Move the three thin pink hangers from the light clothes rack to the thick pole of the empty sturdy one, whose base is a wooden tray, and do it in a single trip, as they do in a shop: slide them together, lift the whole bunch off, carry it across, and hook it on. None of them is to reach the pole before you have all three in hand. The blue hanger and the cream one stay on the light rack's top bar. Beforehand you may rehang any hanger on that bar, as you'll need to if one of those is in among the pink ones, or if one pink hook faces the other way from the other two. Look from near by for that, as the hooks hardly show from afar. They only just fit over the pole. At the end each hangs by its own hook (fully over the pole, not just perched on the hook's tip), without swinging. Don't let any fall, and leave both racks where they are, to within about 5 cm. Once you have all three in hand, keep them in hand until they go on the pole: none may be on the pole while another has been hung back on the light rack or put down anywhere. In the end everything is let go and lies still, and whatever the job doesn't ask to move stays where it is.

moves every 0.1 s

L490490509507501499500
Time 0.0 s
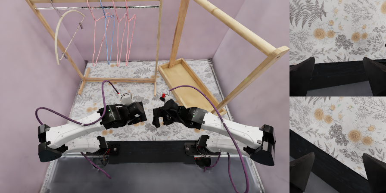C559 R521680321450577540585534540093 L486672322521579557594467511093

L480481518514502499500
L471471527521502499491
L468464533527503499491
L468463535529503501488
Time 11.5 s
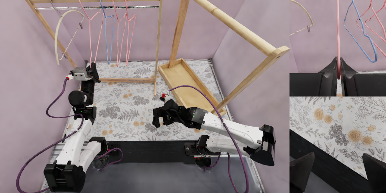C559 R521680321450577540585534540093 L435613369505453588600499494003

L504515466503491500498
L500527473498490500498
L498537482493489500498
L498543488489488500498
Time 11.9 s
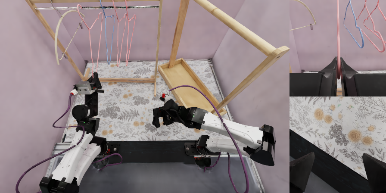C559 R521680321450577540585534540093 L438618358501451587600498498003

L497537496489490500498
L496540498487490500498
L495540498487490500498
L498547497485490500498
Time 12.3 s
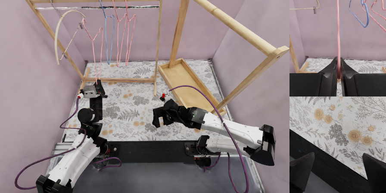C559 R521680321450577540585534540093 L439630356494461592600496505003

L500539498488492501498
L498540498487491500498
L498540497486491500498
L501546497484492499498
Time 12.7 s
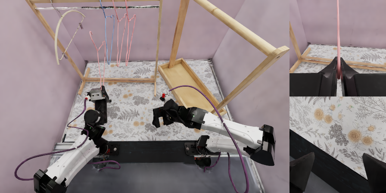C559 R521680321450577540585534540093 L441642356489474596599497511003

L500536498487493499498
L501539498486493498498
L504542498485493497498
L508546498483495496498
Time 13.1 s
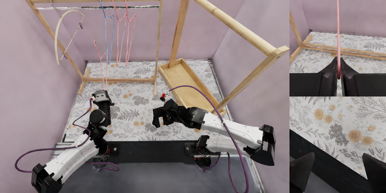C559 R521680321450577540585534540093 L442652355484486598599497516003

L520539495482499497498
L530528492483503496498
L526514493488503496498
L528506493494508496498
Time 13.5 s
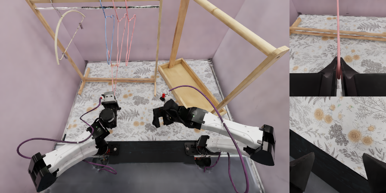C559 R521680321450577540585534540093 L451662353490502600600499510003

L528506492499513496498
L533513492503518497498
L537521493505522497498
L536505502510519496498
